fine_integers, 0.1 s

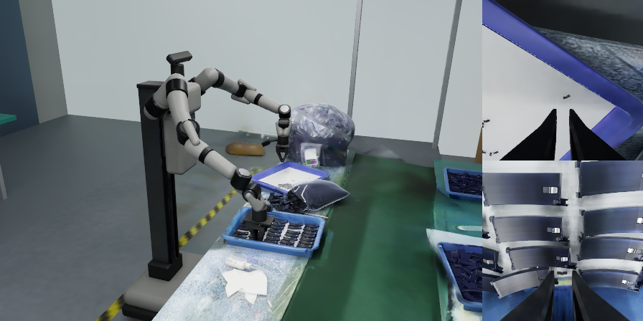R 506 -413 26, 0 0 -100, 100 -1 0, 15. L 403 323 76, 0 1 -100, -17 99 0, 11. Camera 906 -1720 836, -32 88 -34, 94 34 0
50563,-41273,2579,-22312,-22060,44,1548,40294,32343,7637,-2713,31289,79,1068

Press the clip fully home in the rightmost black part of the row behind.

50681,-41168,2310,-22299,-22137,-21,1676,40471,32210,7751,-2701,31340,66,1184
